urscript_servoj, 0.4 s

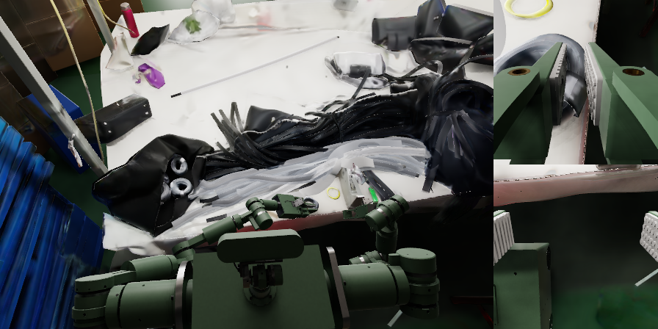R joints 123 -86 74 133 16 -146 -150, 318 -435 138, 29 1 -96, -2 -100 -2, 85. L joints -112 -125 152 -50 -20 39 17, 401 -290 54, 15 -80 -59, -98 -20 2, 13. Camera -124 30 1277, 54 -3 -84, -7 -100 -1
servoj([2.1518, -1.4979, 1.2849, 2.3221, 0.2842, -2.5525, -2.6220]) # right
rq_move(0) # right
servoj([-1.9592, -2.1900, 2.6535, -0.8796, -0.3450, 0.6730, 0.2941]) # left
rq_move(216) # left

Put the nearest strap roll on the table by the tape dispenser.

servoj([-1.9610, -2.1945, 2.6526, -0.8635, -0.3463, 0.6729, 0.2955]) # left
rq_move(255) # left
